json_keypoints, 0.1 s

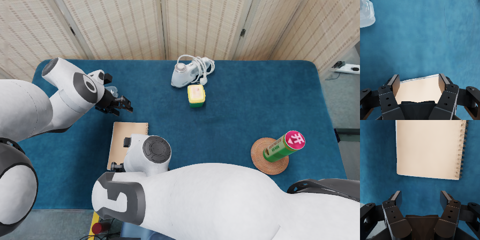R 337 166 87, -2 42 -91, 4 -91 -42, 62. L 588 220 68, 1 -42 -91, 4 -91 42, 62. Camera 217 -29 850, 40 1 -92, 3 -100 0
{"right": {"points": [339.5, 115.7, 195.3, 335.4, 203.7, 104.0, 338.6, 129.1, 69.2]}, "left": {"points": [585.9, 270.4, 177.3, 589.4, 182.8, 85.5, 586.0, 257.5, 51.1]}}

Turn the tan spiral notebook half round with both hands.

{"right": {"points": [341.0, 120.5, 188.4, 337.0, 208.7, 97.3, 339.9, 134.2, 62.3]}, "left": {"points": [585.9, 270.4, 177.0, 589.4, 182.6, 85.4, 586.0, 257.4, 50.7]}}
